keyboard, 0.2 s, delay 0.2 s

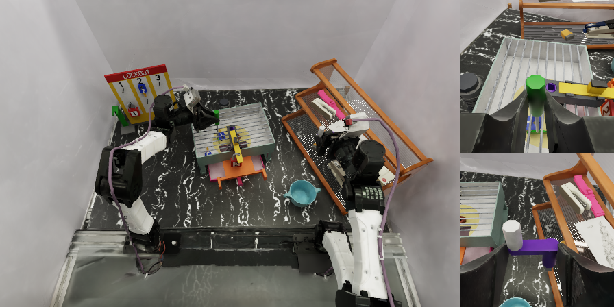R 292 660 459, -17 16 97, 98 1 17, 57. L -69 738 604, 95 5 30, 31 -6 -95, 18. Camera 962, -2 86 52, 100 2 0

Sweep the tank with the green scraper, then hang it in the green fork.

R> x41 L> a3 w1 q8 x18
